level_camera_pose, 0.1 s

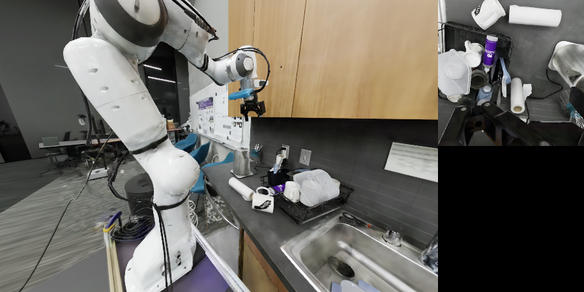R 191 44 698, 20 97 14, -57 0 82, 89. Camera 528, 0 25 97, 100 2 0
R548511424520597514443500582089

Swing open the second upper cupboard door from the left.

R547508427523596516443500582049
